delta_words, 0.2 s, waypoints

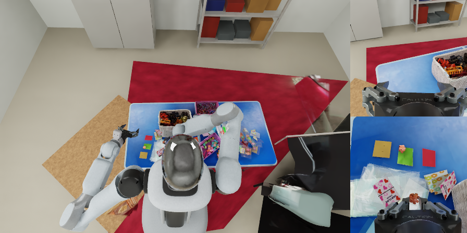R -57 1353 477, -37 92 10, 4 -9 100, 20. L -279 1190 535, 24 59 77, 95 1 -30, 101. Camera 1432, 2 89 46, 100 -2 0

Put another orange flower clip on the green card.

R left 40 ccw 4 close 12
